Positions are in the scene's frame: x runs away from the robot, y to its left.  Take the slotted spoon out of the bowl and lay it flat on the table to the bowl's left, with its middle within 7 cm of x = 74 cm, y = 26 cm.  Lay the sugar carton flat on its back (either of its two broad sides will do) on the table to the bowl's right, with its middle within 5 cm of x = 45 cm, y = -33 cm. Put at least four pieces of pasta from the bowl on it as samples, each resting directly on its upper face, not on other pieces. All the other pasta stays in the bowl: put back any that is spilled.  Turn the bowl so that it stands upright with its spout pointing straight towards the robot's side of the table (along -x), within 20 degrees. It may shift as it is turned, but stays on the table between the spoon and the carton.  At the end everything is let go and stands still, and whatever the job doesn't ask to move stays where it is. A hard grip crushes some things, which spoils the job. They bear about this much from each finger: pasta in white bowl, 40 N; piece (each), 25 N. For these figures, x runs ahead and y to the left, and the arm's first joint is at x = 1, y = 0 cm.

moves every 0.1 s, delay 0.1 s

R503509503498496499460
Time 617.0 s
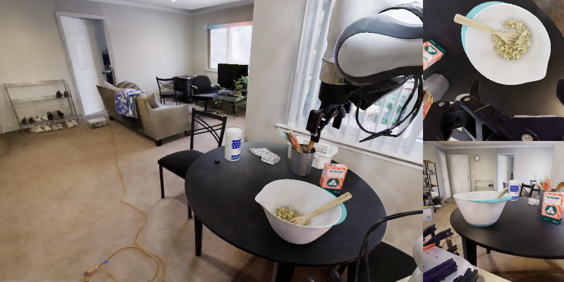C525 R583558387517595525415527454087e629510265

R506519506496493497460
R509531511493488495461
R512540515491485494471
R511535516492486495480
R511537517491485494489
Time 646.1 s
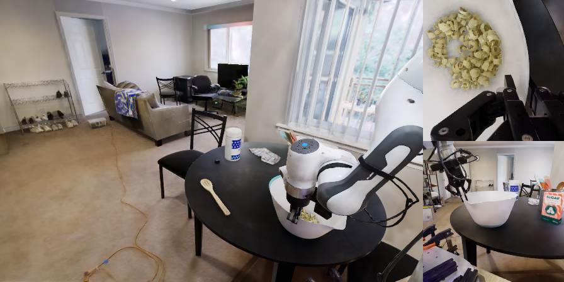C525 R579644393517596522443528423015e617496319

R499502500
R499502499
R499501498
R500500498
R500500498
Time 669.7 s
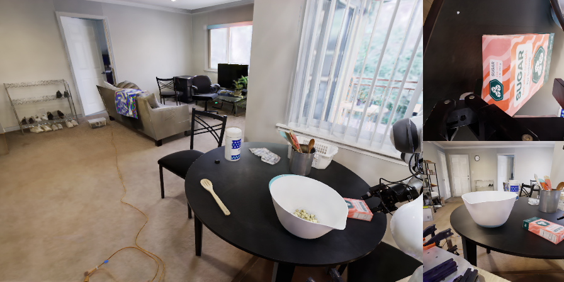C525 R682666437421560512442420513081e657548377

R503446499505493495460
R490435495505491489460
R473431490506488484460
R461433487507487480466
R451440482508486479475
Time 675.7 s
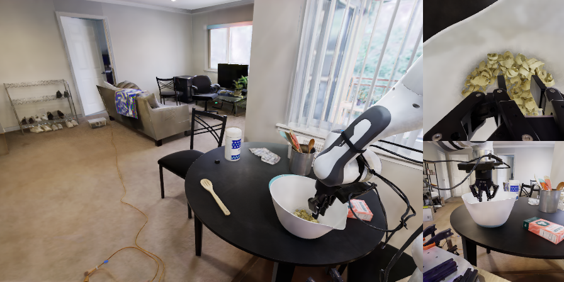C525 R605648402500600500410500456034e617497326

R500499498
R500499499
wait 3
R500510499501500500484
R500521499501500500484
R500533499501500500487
R500540499
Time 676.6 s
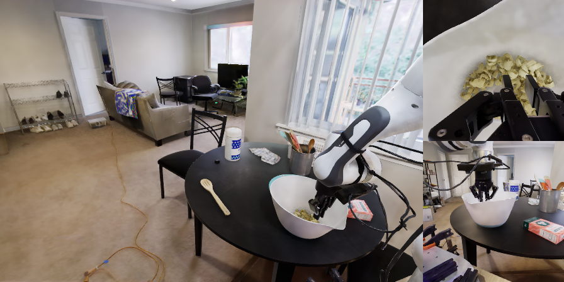C525 R605650401499600500410499457018e617497328

R500537500
R500534502
R500529504
R500522506
R501520507
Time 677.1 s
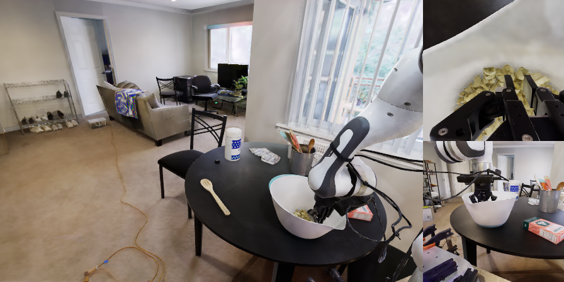C525 R605660399499600499410499457018e613500338

R501518508
R502518508
R502516508
R502516507
R501516507
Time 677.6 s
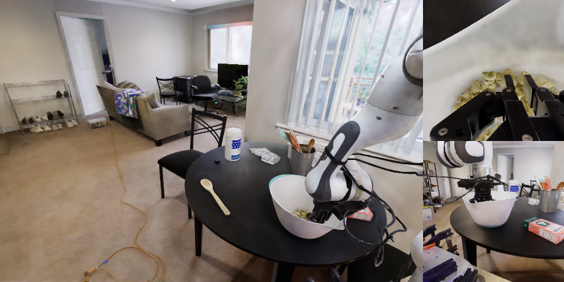C525 R605664399499600499410499457018e611502343

R501517507
R501515507
R502512507
R502509507
R501508506
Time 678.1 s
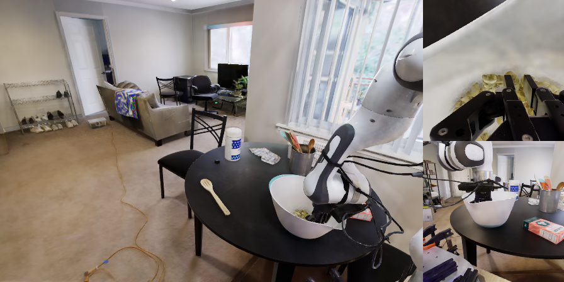C525 R605667400499600499410499457018e611504346

R501507506
R501507506
R501506505
R501505504
R500503502
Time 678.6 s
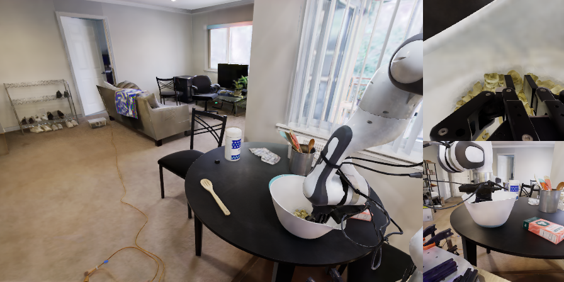C525 R605668401500600500410500457018e610505348

R500501501
hold
hold
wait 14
R500498499500500500506
R500498499500500500506
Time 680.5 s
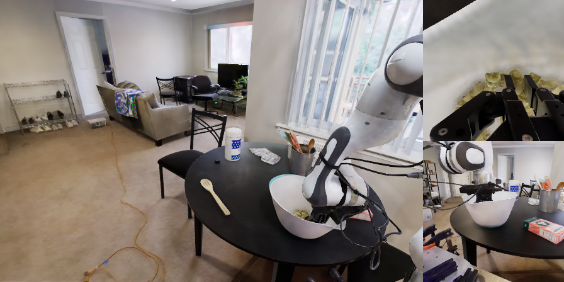C525 R605669401500600500410500456020e610505349

hold
hold
R500500498
hold
R500500499500500500493
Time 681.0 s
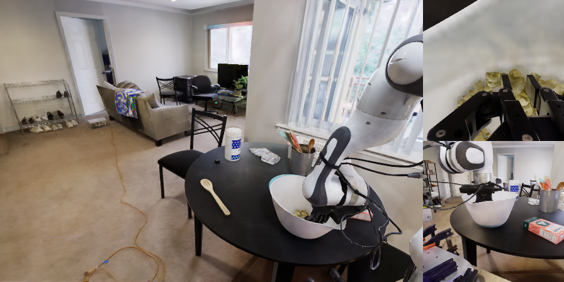C525 R605669401500600501410500457024e610505349

R500500499500500500493
R500500500500500500495
hold
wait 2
R500500500500500500505
R500500500500500500505
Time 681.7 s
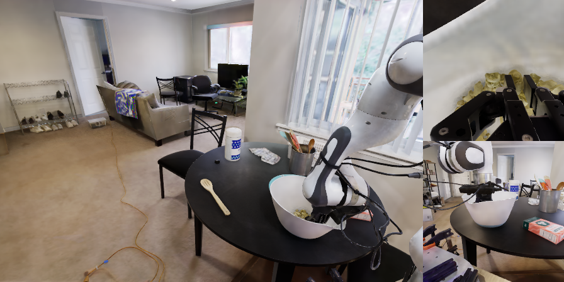C525 R606669401500600500410500457018e610505348

hold
hold
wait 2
R500500500500500500494
R500500500500500500494
hold
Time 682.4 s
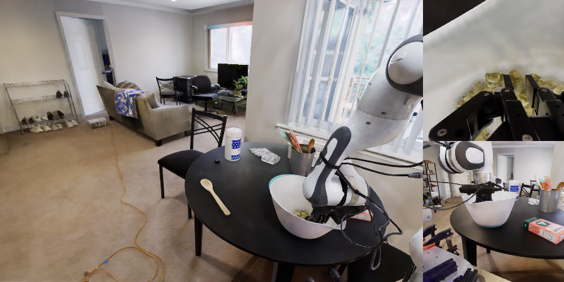C525 R606669401500600500410500457016e610505348

hold
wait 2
R500500500500500500506
R500500500500500500506
hold
hold
